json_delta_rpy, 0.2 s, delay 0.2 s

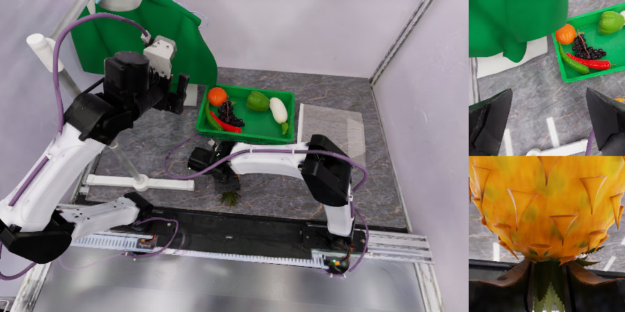R 128 44 51, 30 -2 -95, 22 -97 9, 26. L 271 215 351, 90 -16 -41, -24 -96 -15, 84. Camera -184 13 837, 49 2 -87, 8 -100 2

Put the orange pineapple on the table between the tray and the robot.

{"right": {"position": {"x": 0.1, "y": 0.0, "z": 0.6}, "rotation": {"roll": 0.2, "pitch": -0.2, "yaw": -0.1}, "grip": 0.00}}
